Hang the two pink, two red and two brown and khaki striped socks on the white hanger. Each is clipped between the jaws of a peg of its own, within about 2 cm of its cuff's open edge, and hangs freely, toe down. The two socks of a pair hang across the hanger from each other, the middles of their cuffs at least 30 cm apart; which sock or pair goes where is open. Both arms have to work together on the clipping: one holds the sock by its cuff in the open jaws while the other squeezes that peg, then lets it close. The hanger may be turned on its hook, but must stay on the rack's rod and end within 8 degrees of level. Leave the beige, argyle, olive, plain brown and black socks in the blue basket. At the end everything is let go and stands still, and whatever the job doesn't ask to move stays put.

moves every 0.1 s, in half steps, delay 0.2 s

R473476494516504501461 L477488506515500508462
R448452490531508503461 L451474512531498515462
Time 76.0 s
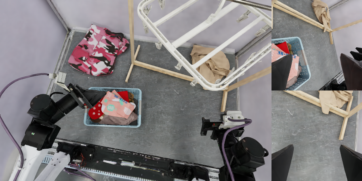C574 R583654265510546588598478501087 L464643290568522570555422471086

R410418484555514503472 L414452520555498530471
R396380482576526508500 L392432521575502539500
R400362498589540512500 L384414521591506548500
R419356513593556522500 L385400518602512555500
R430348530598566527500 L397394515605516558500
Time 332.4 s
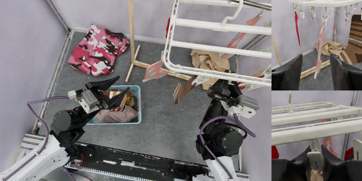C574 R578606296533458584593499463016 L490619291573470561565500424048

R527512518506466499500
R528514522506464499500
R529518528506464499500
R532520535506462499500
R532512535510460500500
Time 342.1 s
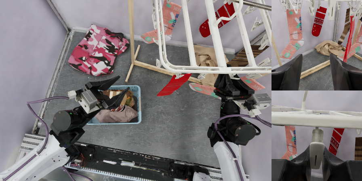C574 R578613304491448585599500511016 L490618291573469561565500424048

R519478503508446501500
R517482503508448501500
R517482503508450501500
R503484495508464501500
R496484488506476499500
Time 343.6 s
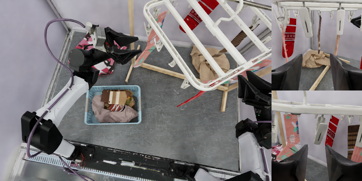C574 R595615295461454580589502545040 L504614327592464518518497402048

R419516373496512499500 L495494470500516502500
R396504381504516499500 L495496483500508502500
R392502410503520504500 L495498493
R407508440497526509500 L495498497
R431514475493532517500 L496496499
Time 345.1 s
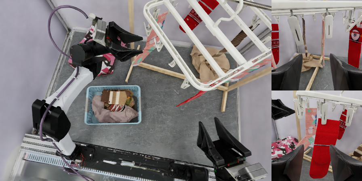C574 R558615258478458588597500525048 L505612324593464500500500400048

R511504504500506500500
R503502504
hold
hold
hold
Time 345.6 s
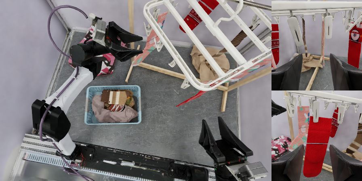C574 R561616259484460590598500518048 L505611324593464500500500400048

hold
L500504502
R496502501
hold
hold
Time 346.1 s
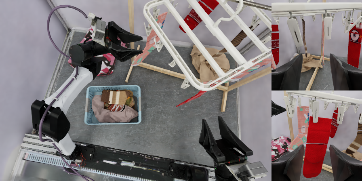C574 R561616259484459590598500518048 L505611323593463500500500400048

hold
L511494492498494500514
L521486482498488500514
L532476475500482498510
L544470469502478498500
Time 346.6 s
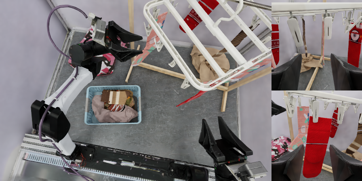C574 R561616259484459590598500518048 L505611323593464501501499400056

L555474475500476498500
L559486487498474500500
L568500507494476503500
L576508518494480503500
L573508527496486503500
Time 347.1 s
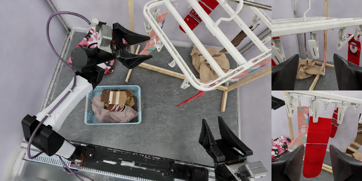C574 R561616259484459590598500518048 L513602315592462509510502401061

L568506532498490502500
L550520533496492503460
L537532527495494505460
L523532519497496505464
L520522513498498502492
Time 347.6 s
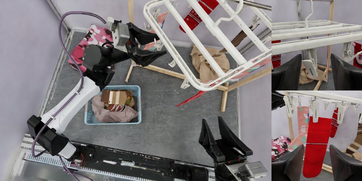C574 R561616259484459590598500518048 L522600316591462515517501401037

L520520509500500502495
L519518507
L528516485503496491500
L536514462505490481500
L546508434509484470500
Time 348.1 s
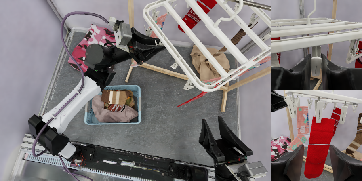C574 R561616259484459590598500518048 L523601317591463517518499402016

L547498415512478464500
L546470408517474465500
L538446409519470467500
L538438421519468469500
L540450435518468471500
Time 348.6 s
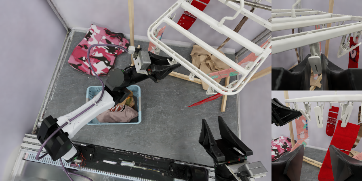C574 R561616259484459590598500518048 L538610304586455523524496403016

L551466451517466469500
L565482463517466467500
L558496483515492465500
L541500493512518464500
L507488503512534462500
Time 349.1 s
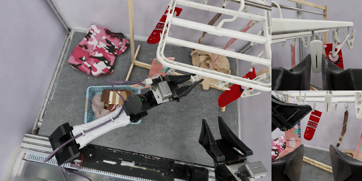C574 R561616259484459590598500518048 L552604289574440529537500407016

L484470501513544457500
L476468492513536466500
L479472481510528476500
L486482476508520487512
L489486482507514493512
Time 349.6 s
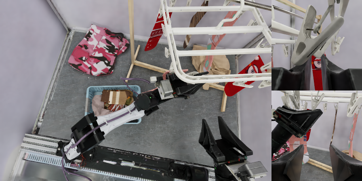C574 R561616259484459590598500518048 L556606291565426519525498403016

L494490487507510495509
L496494488506508497500
L497496492504506497500
L498504498
L494532503
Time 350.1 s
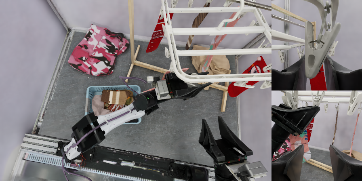C574 R561616259484459590598500518048 L555603288562423513519499402027

L491558506
L479582497496494515500
L472598488492490528500
R489486522504500501510 L446582464486482553512
R478472542510498500510 L409526438488474567512
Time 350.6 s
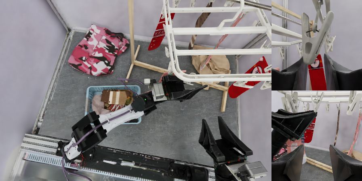C574 R561616259484459590598500518048 L554612288565425513518499402027

R468454568517498503508 L371488430490476575530
R473436583523504504500 L358486434490480579522
R485422569529508505500 L367556465484486590515
R493404548535510506500 L384638494475490607500
R508400513537510506500 L399706526472500626526
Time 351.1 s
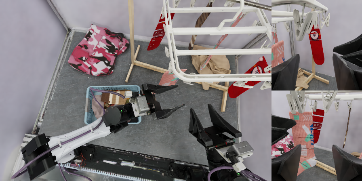C574 R553618271477462590597501525058 L533611276585452523526500404059

R513408492533508505500 L399734537473508634526
R514426484527508504500 L394730533475518634520
R512442486521506503500 L388706522478528627500
R512450488516506501500 L385692512481534623500
R511456490514506502500 L380694507479538623500
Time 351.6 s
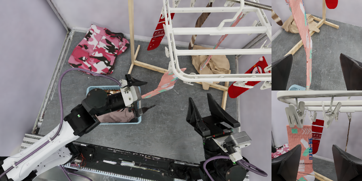C574 R552611276479453586597500524058 L513634285594514530529506405085

R509464492510506500500 L373692502477538621500
R508478497506504501500 L364680500479540619500
R502496502 L359662502482538616500
R500504502 L355648507484536614500
R499508504 L371614505487532595500
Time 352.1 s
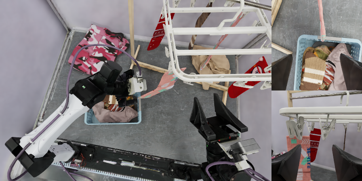C574 R553605274482447583598500521058 L495665294566574511510507401085

R499508504 L389586502490528579500
R499508504 L418544493494520554500
R498508502 L444512491499516533500
R498506502 L464498490501512518500
R498506502 L474496490500510512500
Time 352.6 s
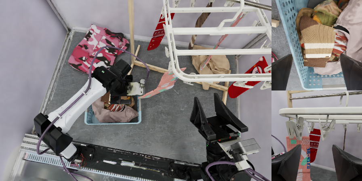C574 R553605274482447583598500521058 L480684297527596499495500400085

R498506502 L478496489500508510500
R498506502 L480496487497506509500
R498506502 L482496489497506509500
R498506500 L489494492499504504500
R500504500 L493494495
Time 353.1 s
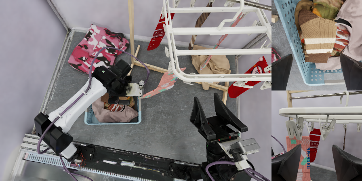C574 R553605275482447583598500521058 L477685297522598499492500400085

L500494498
L502494500
L502494500
L502494500
L502494500
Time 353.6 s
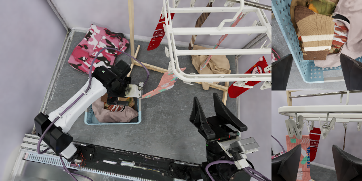C574 R553605275482448583598500521058 L476685296519598497490499401085

L502496500
hold
hold
hold
hold
hold
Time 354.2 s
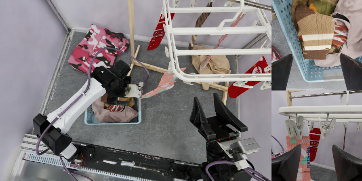C574 R553605275482447583598500521058 L475684296520598498490500401085

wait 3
L499508496500500498500
L499512494501500496500
L499514494505500491500
L501512496506498489500
L506510501508498485500
L509510505508498485500
L511514504507498483500
L509514505507498483500
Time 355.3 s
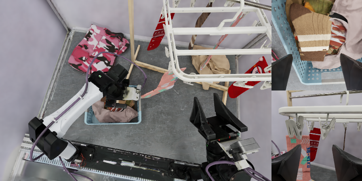C574 R553605275482447583598500521058 L474686294522597500490503401085

L511514502507498483500
L511512504507498483500
L513512504507500481500
L511514504507498481500
L512522510506500485500
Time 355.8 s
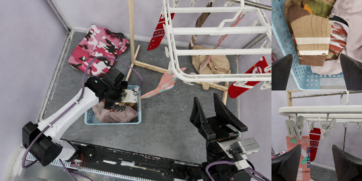C574 R553605275482447583598500521058 L474689293529596504491507401085

L513528516504500489500
L515534520503500491500
L513542520501500494500
L510538515
L510532511
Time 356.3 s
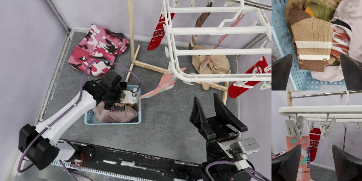C574 R553605275482447583598500521058 L474692294534594508492511401085

L509526507
L507522505
L505524503
L502522502
L502514500
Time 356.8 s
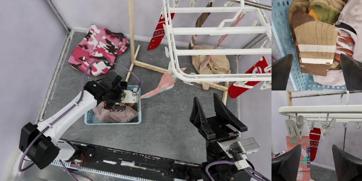C574 R553605275482447583598500521058 L475694295535593509493512401085

L502504500
hold
hold
hold
hold
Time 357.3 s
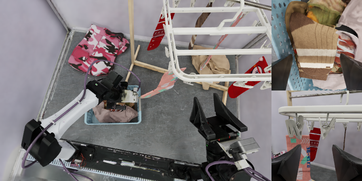C574 R553605275482447583598500521058 L475697295535593507492510401085

L502502500
L502504502
L502508502
L502512502
L502512500
L502510498
L502506500500500500476
L502502500500500500476
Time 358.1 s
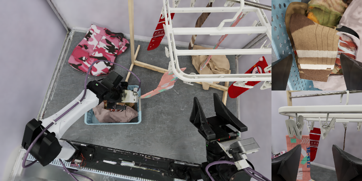C574 R553605275482447583598500521058 L476697296536593507492511401085

L502502500500500500481
L502502498500500500488
L500502498500500500488
L500502500500500500488
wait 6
L500472500
L500442498
L498402500497498496490
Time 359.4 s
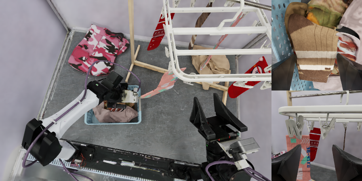C574 R553605275482447583598500521058 L476698296536593507492511401073

L498366502496498490490
L494336501493498483490
L483322497489496480490
L478314489486496476490
L476318478480498477490
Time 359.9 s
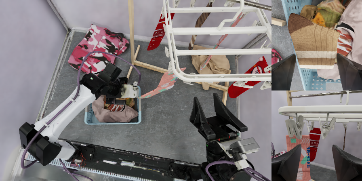C574 R553605275482447583598500521058 L477681298540591507494510401073

L467336473478494477490
L459354474478488475490
L418404493477466483490
L385440512478448487490
L361482530479432493490
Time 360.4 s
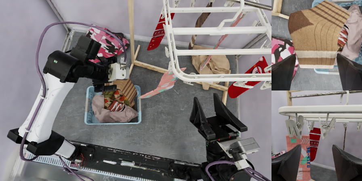C574 R553605275482447583598500521058 L473646304556582511503511401073

L356498548481424495490
L361500555489420496490
L362496563497418494490
L360498571504416497490
L355494578506414499490
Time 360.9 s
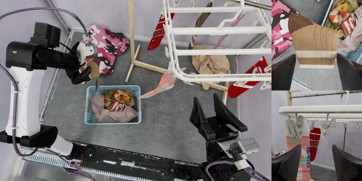C574 R553605275482447583598500521058 L446644313552582525544500410073

L351490581508412501490
L350490585508410501494
L349494591509408503500
L345494594509408503500
L500500500500500500500
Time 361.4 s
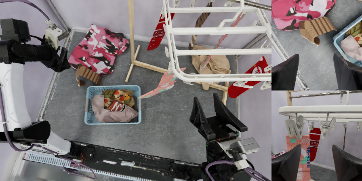C574 R553605275482447583598500521058 L419647326534582547583498444061

L500500500500500500500
L527494479500512500500
L507472495508502501500
L497470496508498501500
L497470496508498501500
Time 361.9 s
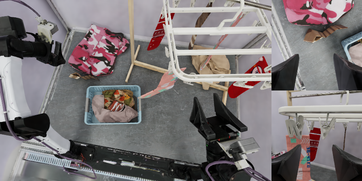C574 R553605275482447583598500521058 L411652332527584548590495457061

L497470496508498501500
L497470496508498501500
L497470496508498501500
L497472496508498501500
L497476494506500501500
L499484494
L500492498
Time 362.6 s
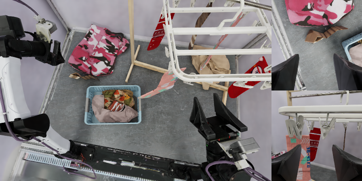C574 R553605275482447583598500521058 L411650332527582550590497457061

L502502498
L502508498
L502508500
L500508500
L500508500
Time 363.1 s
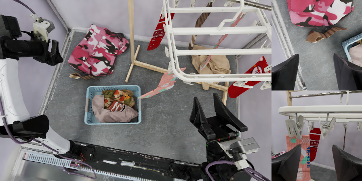C574 R553605275482447583598500521058 L411647331526581552590498457061

L518530497497524507477
L534552495496546515477
L553582489496574523483
L569592489500594526500
L578590492505608530500
L578586494509614529500
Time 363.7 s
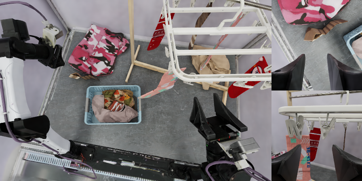C574 R553605275482447583598500521058 L414656329531586542581499441038

L574584496511616531500
L572594496507618529500
L570604495505618532500
L566614493501616534500
L553624491497602533500
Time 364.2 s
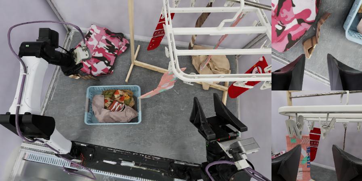C574 R553605275482447583598500521058 L429671326538590520527510404038

L541622493497586531500
L522610500498558523500
L509600503499536516500
L501588508500518512500
L499582506498510511500
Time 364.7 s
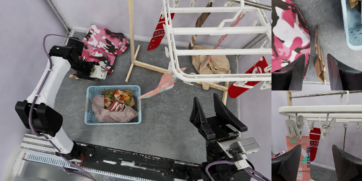C574 R553605275482447583598500521058 L439688325532595503474511404038

L501580506497508509500
L501580504495506509500
L502566498495506509500
L501550494493504509500
L501536492495504507500
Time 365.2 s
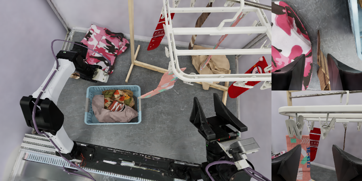C574 R553605275482447583598500521058 L439697327531595503470513406038

L500532490493504507500
L500532488491504508500
L500532486491504508500
L498530486491504508500
L498522488493504505500
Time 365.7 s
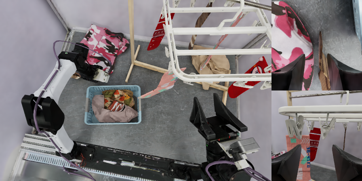C574 R553605275482447583598500521058 L440700328530595504469513406038

L497510494
L497502496
hold
hold
hold
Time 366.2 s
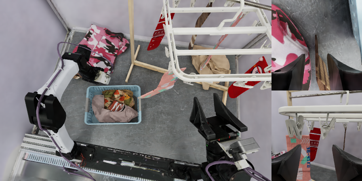C574 R553605275482447583598500521058 L439703327527596500467509406038

hold
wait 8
L500498502502500500461
L500498502502500500461
L500498502502500500474
L501496504
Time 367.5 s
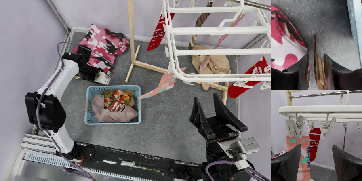C574 R553605275482447583598500521058 L439703326527596499467508406014

L500496502
L501496504
L500496502
L501496504
L501496504
L501496504
L496472503499496494498
L490450502498492490498
L477426498497482480498
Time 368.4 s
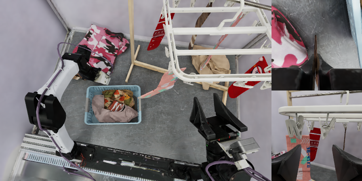C574 R553605275482447583598500521058 L439704326527596499467508406002

L467406497498474472498
L449396488500458462498
L444392481501448453498
L444400468504438451498
L449414458506434450498
